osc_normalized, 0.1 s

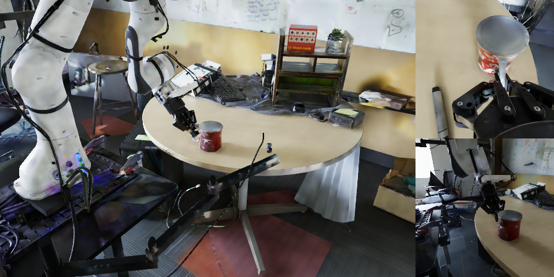R 460 -167 43, 5 -67 -74, -99 -11 3, 14. Camera -433 -858 656, 71 50 -49, 57 -82 0

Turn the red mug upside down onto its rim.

[0.000, 0.000, 0.000, -0.002, 0.004, -0.002, 1.00]
